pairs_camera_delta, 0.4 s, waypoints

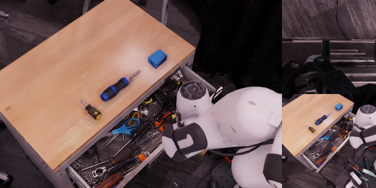R 163 167 1219, 7 51 85, -70 63 -32, 46. Camera 1088, 0 -53 -85

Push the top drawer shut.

position x=-18 y=+33 z=+38 rotation rx=-0.3 ry=-3.2 rz=+3.4 grip=+1
